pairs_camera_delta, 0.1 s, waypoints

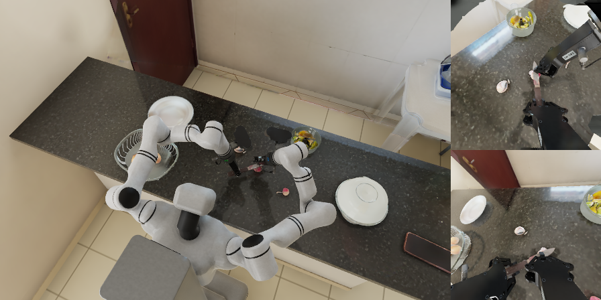R 143 54 1252, -25 14 96, 96 19 22, 0. L 53 88 1244, 28 43 86, 33 79 -51, 22. Camera 1146, 0 -54 -84

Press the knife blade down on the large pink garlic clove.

R: position x=-4 y=+4 z=+13 rotation rx=-0.5 ry=-0.5 rz=-0.3 | L: position x=-1 y=+5 z=+6 rotation rx=-0.1 ry=+0.1 rz=+0.1 grip=-22
